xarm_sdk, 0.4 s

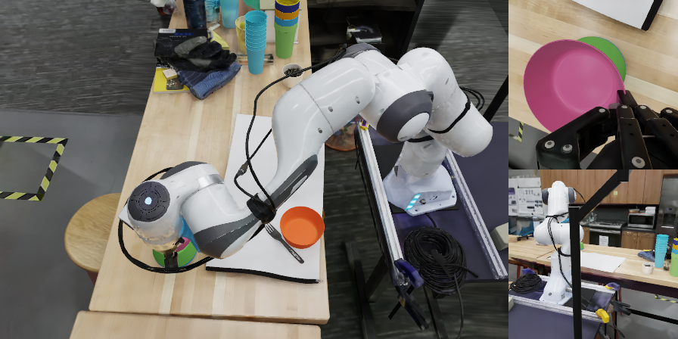R 681 243 128, 5 -24 -97, -15 96 -25, 3. Camera 515 693 1012, -4 -60 -80, -100 7 0
arm.set_servo_cartesian([681.0, 242.6, 127.8, -165.7, 0.9, -171.0])
arm.set_gripper_position(24)

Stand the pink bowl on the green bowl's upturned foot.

arm.set_servo_cartesian([686.3, 240.2, 126.8, -164.0, 0.1, -170.3])
arm.set_gripper_position(1)
